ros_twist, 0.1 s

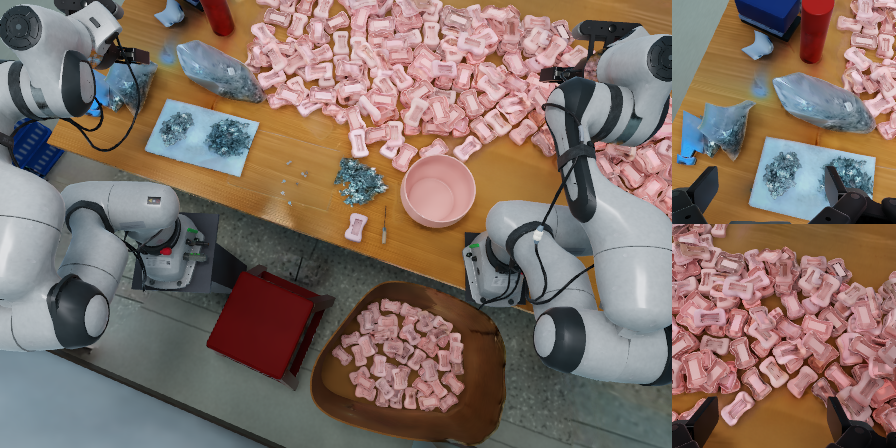R 346 -518 375, 45 -2 -89, -2 -100 1, 89. L 345 500 374, 45 1 -89, -3 -100 -2, 90. Camera -248 -21 1293, 24 1 -97, 5 -100 0

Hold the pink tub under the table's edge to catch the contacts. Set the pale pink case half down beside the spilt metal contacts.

right_twist: {linear: {x: -0.022, y: 0.057, z: -0.035}, angular: {x: 0.08, y: 0.06, z: -0.25}}
right_gripper: {position: 0.085}
left_twist: {linear: {x: -0.060, y: -0.120, z: -0.054}, angular: {x: 0.03, y: 0.14, z: -0.07}}
left_gripper: {position: 0.090}
